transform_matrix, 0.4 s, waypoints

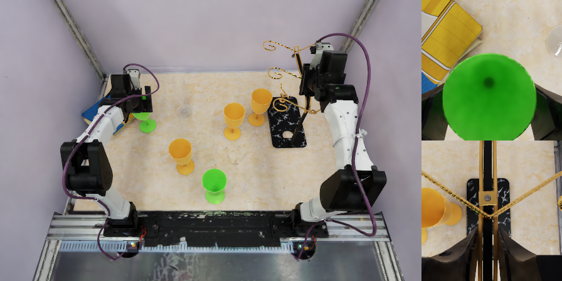R 430 -322 279, 83 0 -56, 0 -100 1, 19. L 455 304 141, 73 0 -68, 0 -100 0, 81. Camera -162 -15 954, 48 3 -87, 1 -100 -3
right matrix: 0.556 0.003 0.831 0.430 0.006 -1.000 -0.001 -0.322 0.831 0.006 -0.556 0.279; gripper: 0.019
left matrix: 0.681 0.000 0.732 0.455 0.000 -1.000 0.000 0.304 0.732 0.000 -0.681 0.141; gripper: 0.081

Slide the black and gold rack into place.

right matrix: 0.552 0.003 0.834 0.432 0.006 -1.000 -0.001 -0.322 0.834 0.006 -0.552 0.280; gripper: 0.045
left matrix: 0.681 0.000 0.733 0.455 0.000 -1.000 0.000 0.304 0.733 0.000 -0.681 0.141; gripper: 0.087
